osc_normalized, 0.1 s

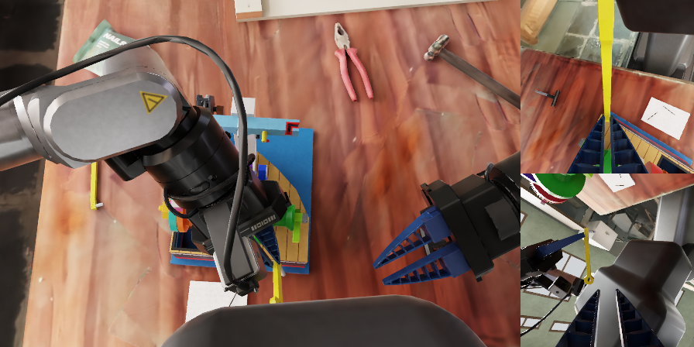R 198 -161 281, -35 89 -30, -74 -46 -49, 20. L 233 -28 221, -47 -44 -76, -34 89 -30, 6. Camera 134 -7 775, 37 -3 -93, -7 -100 0

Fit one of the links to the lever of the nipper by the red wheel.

[0.004, 0.002, -0.002, 0.000, 0.000, 0.000, 0.59, 0.044, 0.043, 0.008, 0.049, -0.014, 0.077, 1.00]
